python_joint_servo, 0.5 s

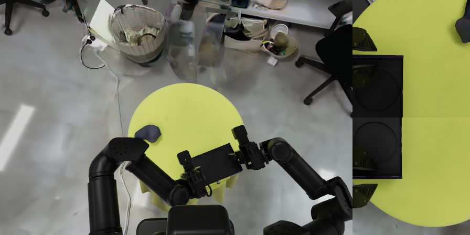R joints -30 -59 33 -115 -124 67 -64, 394 -234 88, 26 11 -96, 35 -94 -1, 26. L joints -94 11 -123 -134 159 -62 75, 309 -14 88, 26 9 -96, 35 -94 1, 25. Camera 71 42 1279, 40 0 -92, -2 -100 -1
right.servo_j([-0.518, -1.022, 0.580, -2.007, -2.165, 1.175, -1.114])
right.gripper.move(0.026)
left.servo_j([-1.646, 0.193, -2.151, -2.343, 2.774, -1.079, 1.315])
left.gripper.move(0.025)

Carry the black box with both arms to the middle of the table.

right.servo_j([-0.511, -1.025, 0.573, -2.017, -2.154, 1.173, -1.111])
right.gripper.move(0.000)
left.servo_j([-1.648, 0.194, -2.151, -2.348, 2.776, -1.085, 1.322])
left.gripper.move(0.000)
